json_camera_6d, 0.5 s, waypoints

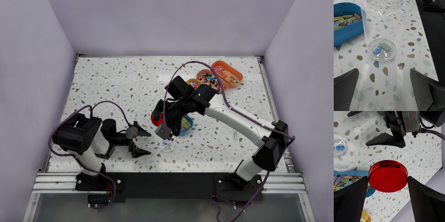R -29 33 831, -64 49 59, -74 -59 -32, 64. L -84 150 969, 99 4 13, 4 82 -56, 86. Camera 974, 0 -48 -88
{"right": {"position": [-0.029, 0.033, 0.831], "rotation": [-0.189, 0.646, -0.740, -0.742, -0.587, -0.323], "gripper": 0.064}, "left": {"position": [-0.084, 0.150, 0.969], "rotation": [0.130, -0.565, -0.815, 0.044, 0.824, -0.564], "gripper": 0.086}}

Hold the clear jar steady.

{"right": {"position": [-0.002, 0.091, 0.857], "rotation": [-0.259, 0.745, -0.615, -0.965, -0.225, 0.134], "gripper": 0.023}, "left": {"position": [-0.062, 0.149, 0.983], "rotation": [0.104, -0.477, -0.872, -0.066, 0.872, -0.485], "gripper": 0.087}}
